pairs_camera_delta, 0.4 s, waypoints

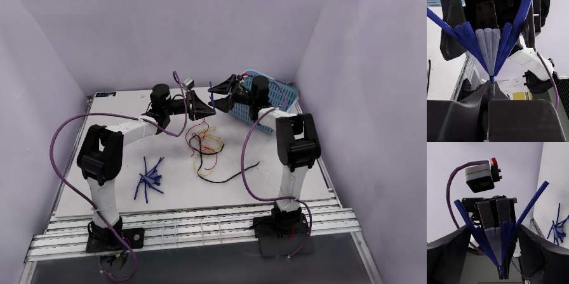R -7 -179 851, -94 -26 20, 1 59 81, 62. L -5 -117 820, 99 -13 9, 3 -43 -90, 3. Camera 864, -1 -57 -82

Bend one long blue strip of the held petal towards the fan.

R: position x=-1 y=-15 z=-2 rotation rx=+12.0 ry=-0.7 rz=+0.9 grip=-4 | L: position x=+0 y=-2 z=-2 rotation rx=+1.0 ry=+0.0 rz=-0.4 grip=-3
